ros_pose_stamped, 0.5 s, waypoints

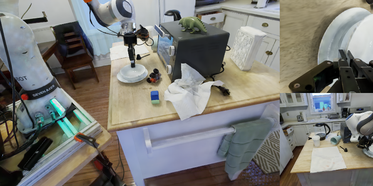R 428 -88 43, -38 -39 -84, -60 -59 55, 6. Camera -27 -644 392, 51 61 -61, 69 -71 -12
pose: {position: {x: 0.4277, y: -0.0879, z: 0.0433}, orientation: {x: 0.885, y: -0.369, z: -0.107, w: 0.264}}
gripper: {position: 0.0064}

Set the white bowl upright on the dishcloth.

pose: {position: {x: 0.4448, y: -0.0539, z: 0.1066}, orientation: {x: 0.911, y: -0.298, z: -0.086, w: 0.271}}
gripper: {position: 0.0000}
